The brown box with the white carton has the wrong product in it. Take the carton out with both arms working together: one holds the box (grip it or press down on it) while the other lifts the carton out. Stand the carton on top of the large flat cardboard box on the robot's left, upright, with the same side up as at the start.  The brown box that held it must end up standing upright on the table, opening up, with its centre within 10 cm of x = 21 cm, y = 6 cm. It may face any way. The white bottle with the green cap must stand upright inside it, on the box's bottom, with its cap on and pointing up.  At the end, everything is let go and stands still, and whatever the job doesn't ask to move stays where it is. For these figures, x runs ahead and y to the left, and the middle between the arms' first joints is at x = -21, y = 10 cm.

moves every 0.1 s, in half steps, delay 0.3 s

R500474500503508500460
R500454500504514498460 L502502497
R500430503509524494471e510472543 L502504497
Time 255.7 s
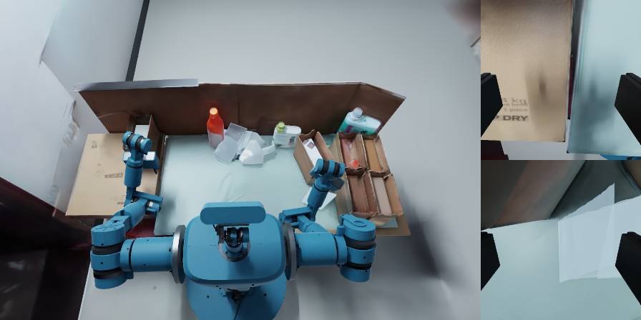C561 R603814394501596527578516439072e577806347 L389812406498600500600502504072e385793358

R500412503514536491486e504460551
R499430517517540491494
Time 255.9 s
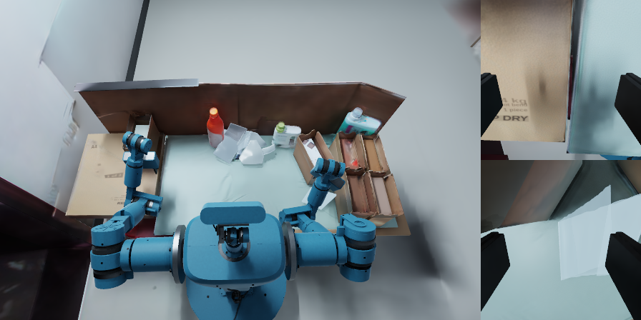C561 R603810394502596528576517437052e577804349 L389812406498600500600502504072e385793358

R494452531517542491500
R494474528513538493500
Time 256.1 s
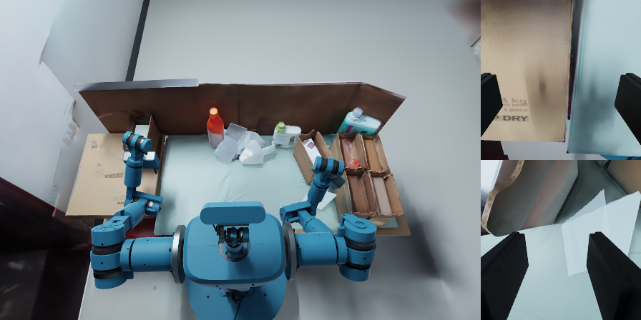C561 R603802394508595531568517429035e578801354 L389812406498600500600502504072e385793358

R495488526512534494500
R496496522510528493500
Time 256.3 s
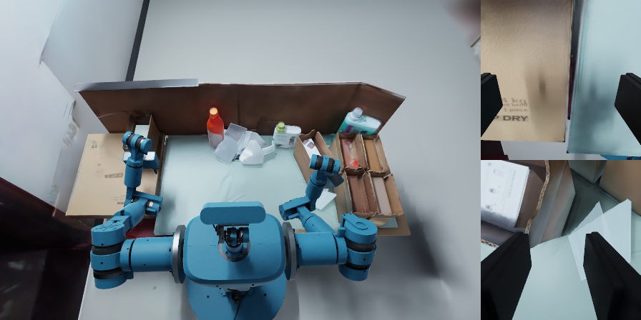C561 R603794396517592536556521420032e576797358 L389812406498600500600502504072e385793358

R495502516508522493500
R494504511505516496500
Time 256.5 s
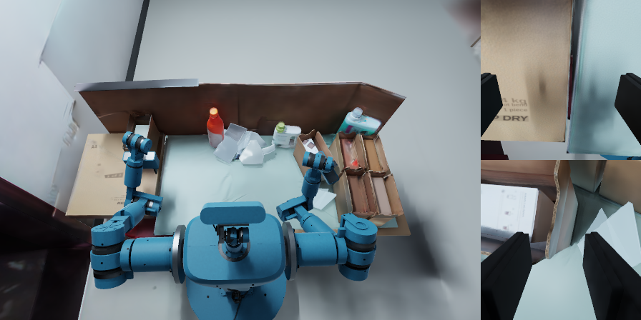C561 R603791400527588538541525412031e572796357 L389812406498600499600502504072e385793358

R496504509504512498500
R499504504501506498500
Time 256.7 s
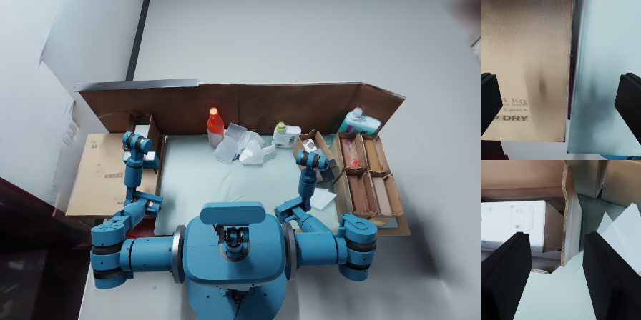C561 R602791402531587539535527410031e571797356 L389812406498600499600502504072e385793358

R498504499e510504500
R498504499e510504500
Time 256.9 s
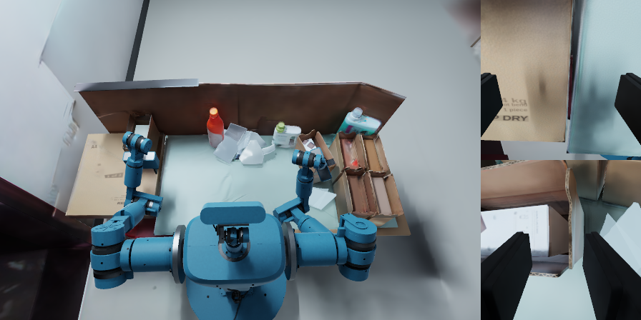C561 R602791403535586538530529409031e569797355 L389812406498600499600502504072e385793358

R500504500
R500504500
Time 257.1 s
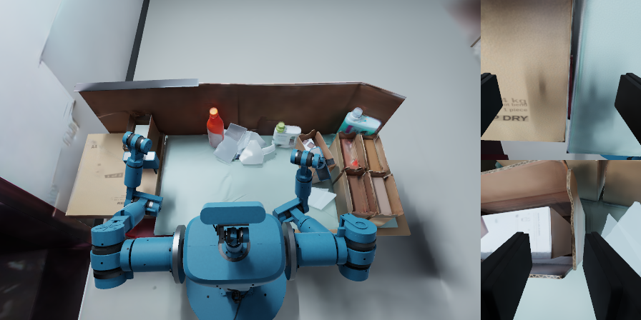C561 R602791404535585538528529409031e569797355 L389812406498600499600502504072e385793358

R500504500
hold
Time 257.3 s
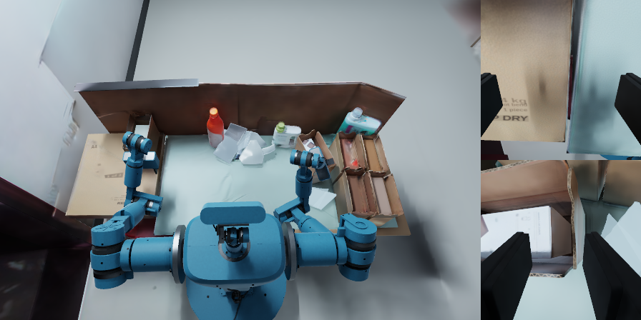C561 R602791404536585538529529409031e570797355 L389812406498600499600502504072e385793358

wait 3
R498514499497500500500
R495526496
R488542496492500497500
R485554496488502496500e510524470
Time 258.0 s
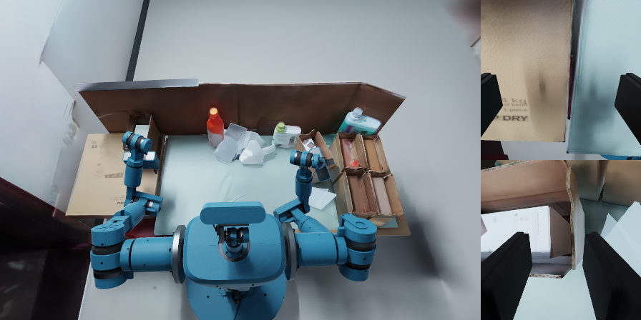C561 R602791404536585538529529409031e570798354 L389812406498600499600502504072e385793358

R475558493482500497500e512520474
R468556493479500494500
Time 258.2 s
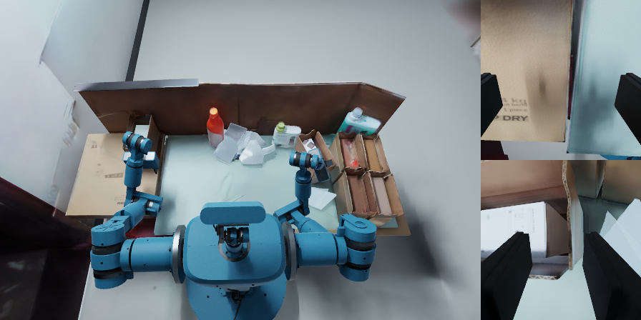C561 R601795403536586536529527408031e570800351 L389812406498600499600502504072e385793358

R490546500480500493500
R515538507482498494500
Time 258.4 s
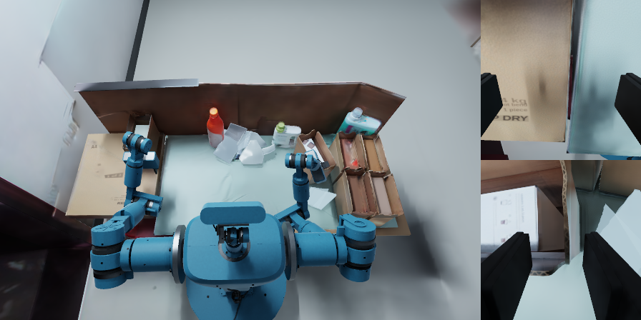C561 R598802403538588530529520406031e570803348 L389812406498600499600502504072e385793358

R528530509485500496500e543504513
R533524510490500497500e549504515
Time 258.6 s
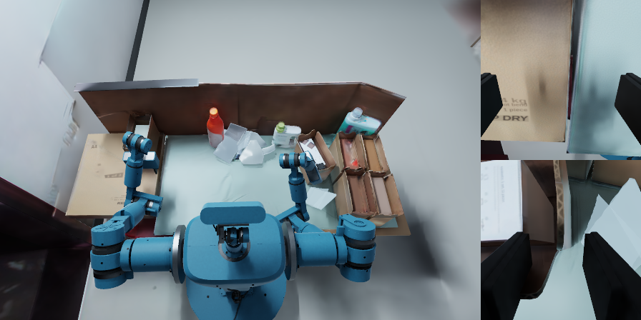C561 R596807403539588525529514405031e570803346 L389812406498600499600502504072e385793358

R526522509495500496500
R514526505496502499500
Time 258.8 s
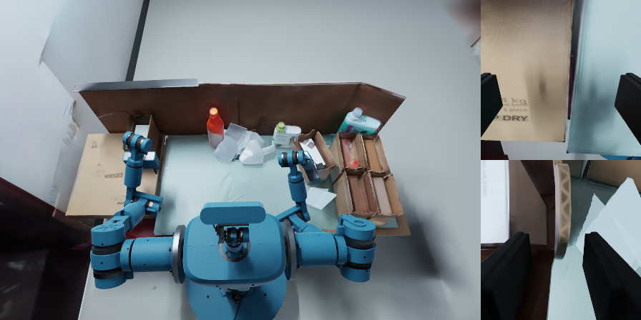C561 R598811403541589519530507405031e572804346 L389812406498600499600502504072e385793358

R507522500
R503516500498500499500e521506499
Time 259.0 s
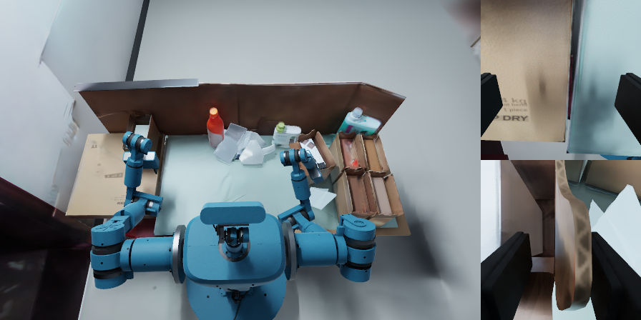C561 R602814405542589517530504405031e576805347 L389812406498600499600502504072e385793358

R500508500e520504500
hold
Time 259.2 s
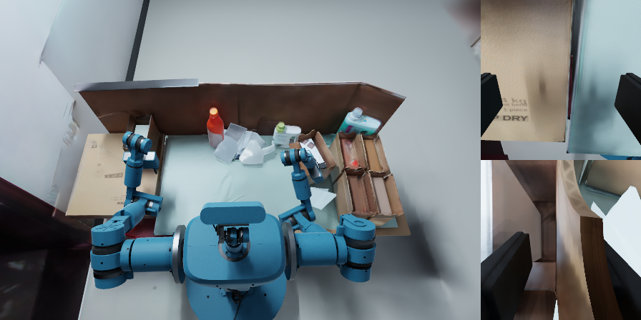C561 R602816405542589515529502404031e578805347 L389812406498600499600502504072e385793358

hold
hold
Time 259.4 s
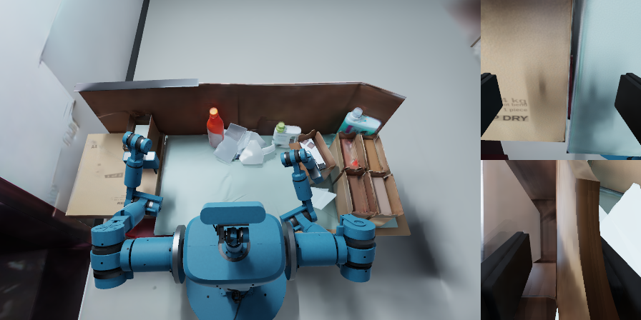C561 R602817405542589515529502404031e579806347 L389812406498600499600502504072e385793358

R500500500500500500469
R500500500500500500469
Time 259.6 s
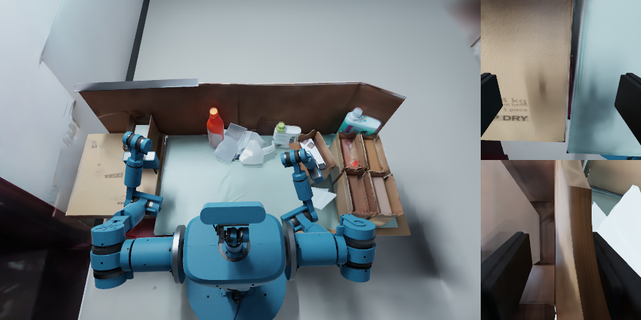C561 R603817405543589515529502404031e580806347 L389812406498600499600502504072e385793358

R500500500500500500482
hold
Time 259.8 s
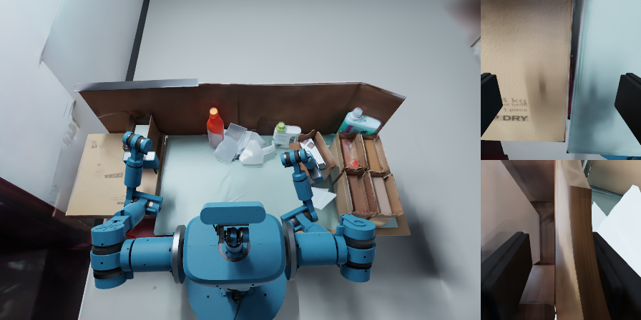C561 R603817405543589515529502404025e580806347 L389812406498600499600502504072e385793358

hold
hold
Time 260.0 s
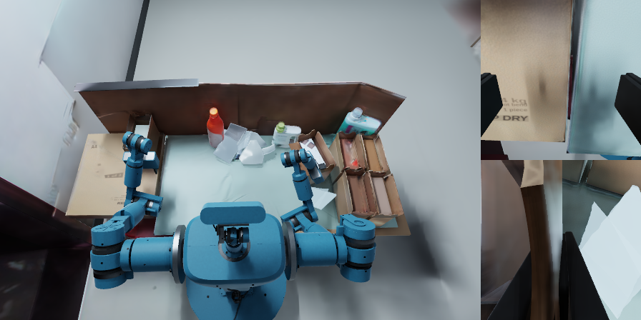C561 R603817405543589515529502404003e580806347 L389812406498600499600502504072e385793358

R501474498508498503498 L513488503501504498500
R500450497515498504498 L525476507502508497500
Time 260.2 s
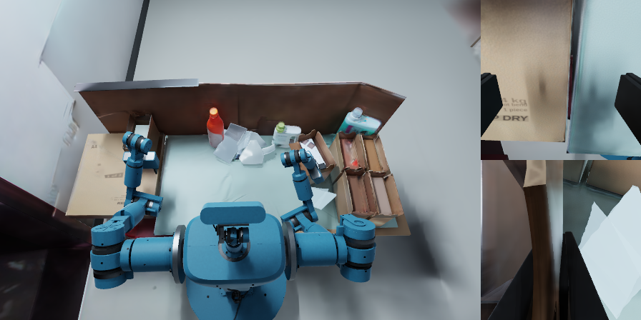C561 R603817405543589515529502404003e580806347 L389812406498600499600502504072e386793358

R498426489515488504498 L546460512506516495500
R500406477509474504498 L562448515508522493500
R496432482504464501498 L578440517509526492500
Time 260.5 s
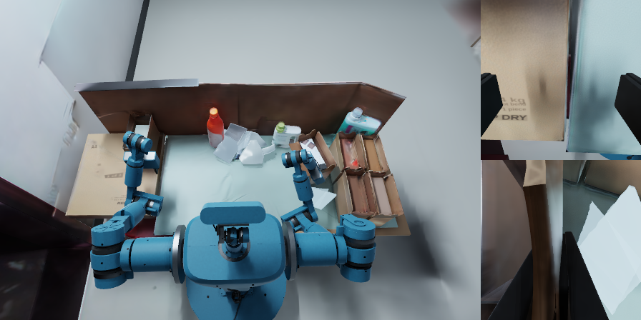C561 R603814404541589517530505405003e580805347 L390810406498600500600502502072e387793359

R493464487501454498498 L588434517509530492500
R482484491494452495498 L593436513510532490500e536460535
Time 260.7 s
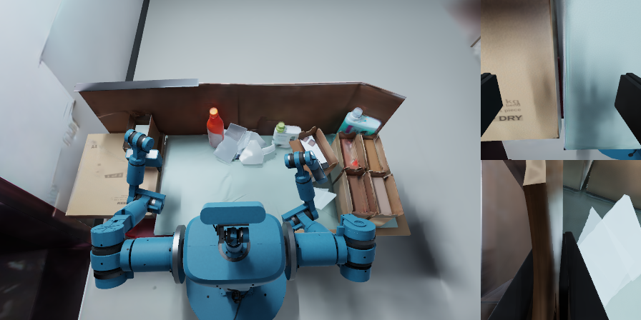C561 R602805402538589524537509407003e581804350 L396806407500600502600500495072e390790362

R470494497490456493498 L597438511511534488500e530460530
R458498498493454492498 L600450508511536488500
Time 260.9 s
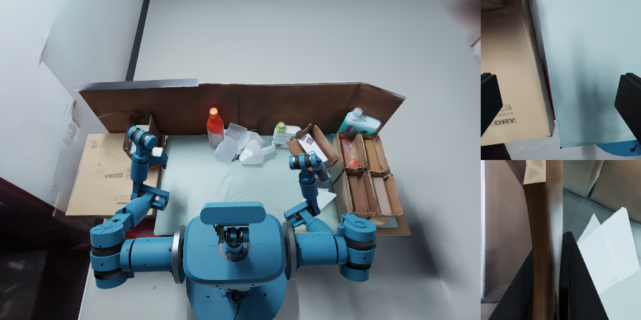C561 R601798400532589532556509417003e584802354 L407797409505600506598496481072e396786367

R450500500496452495498 L605458507511536488500
R431508498498452499498e465510476 L610472501511538488500
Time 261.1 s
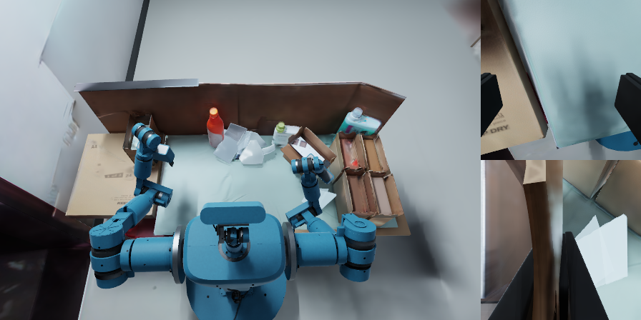C561 R599798400530589533566506425003e585801354 L415792410509599508596494472072e399783369

R416516499500452503498e457516464 L614486499513540487500e501490508
R398524495500452503498 L610494481511540488500e486498505
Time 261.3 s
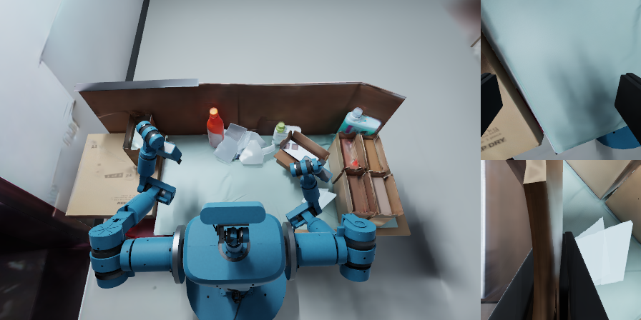C561 R594797400526589537579502438003e584802353 L426787411514598511591491458072e404779372

R388528495500452500498 L599500465511540488500
R380530489499454502498 L604500456511540488500
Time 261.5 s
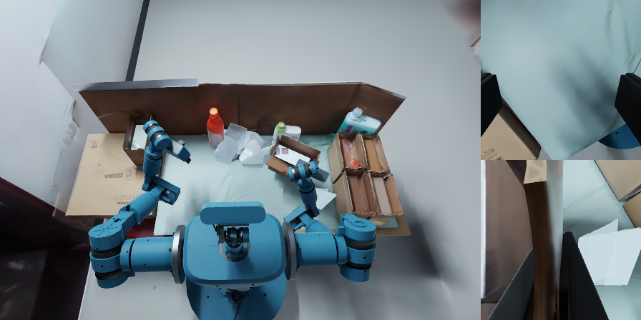C561 R586799400519589541589502455003e580803350 L440784411521597512582489444072e408778372

R377530487499458504498 L602500449511538488500e511506496
R383530486500464503498 L603498448511538488500e500502500
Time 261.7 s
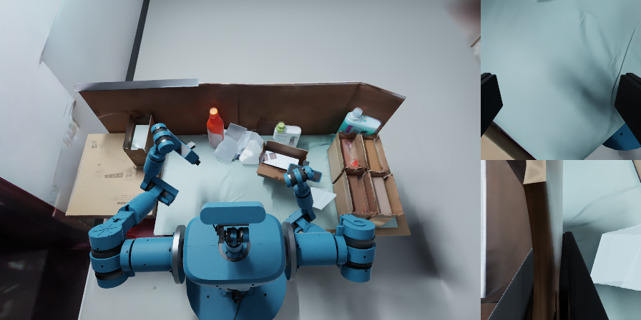C561 R575801400511589544596503472003e576805346 L451784408527595513572489432072e407778373

R391532482499468502498e498510476 L593502450512536491500
R405532483499472502498e511508488 L594502463510534490500
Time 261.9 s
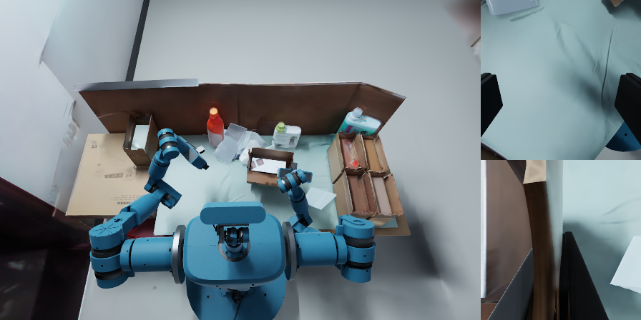C561 R561804399502589546599504489003e572807341 L463783403534593513560489421072e410779372

R423530486501476498498 L592504475507530490500e508490506
R438526485500482493498 L575520484508522493500e490494507
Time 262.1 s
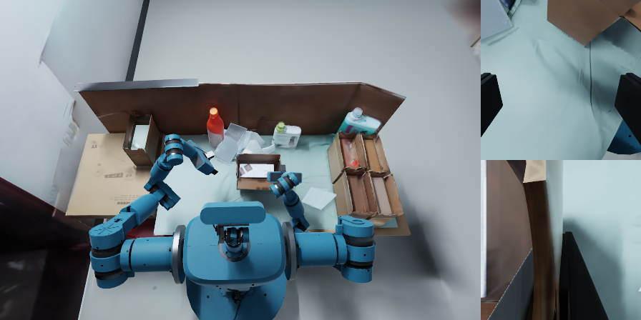C561 R548808397495589545600505502003e570808337 L474784397539591512548490413072e411780372

R451526485500486490498 L556538492505518496500
R468524493501492496498e522500511 L544542496502514497500
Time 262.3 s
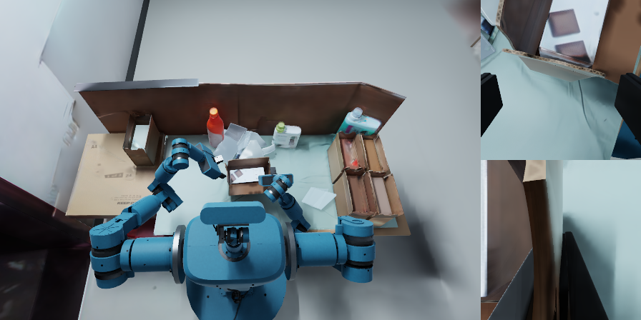C561 R538811396490589545599505512003e570809335 L485783393545589509536491407072e414780371

R481524498e532502517 L534538498501508498500
R498514503 L524530498501506498500e488504499
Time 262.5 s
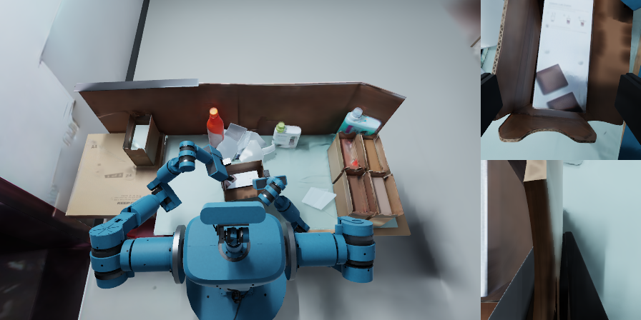C561 R531814394490589544598501520003e570809334 L494787392548587507526494404072e413780371

L518522499e485500503
L507512500
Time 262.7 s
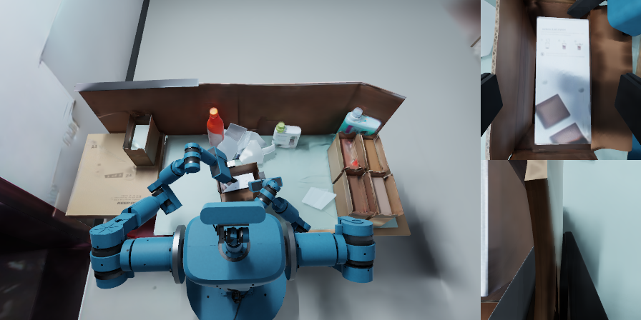C561 R529817394490589544598501521003e572809334 L496790392549587507524494403072e414782370

Re509496512
Re509496512
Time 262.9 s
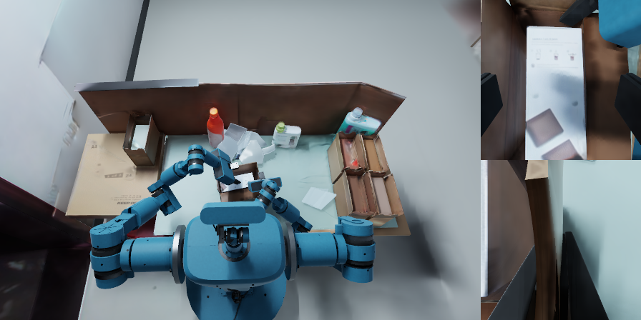C561 R528817394490589544598501520003e573810335 L500793392550586506522494403072e413783370

hold
hold
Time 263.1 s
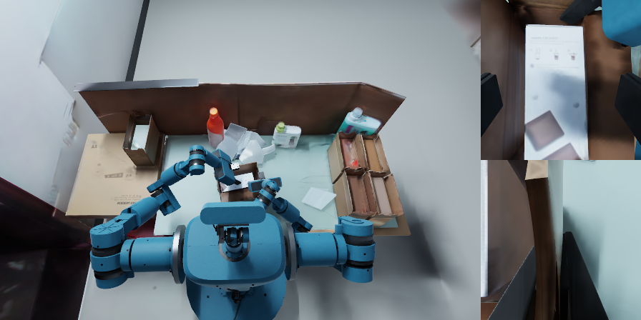C561 R528817394490589544598501520003e574809335 L500794392550586506522494403072e413782370

hold
hold
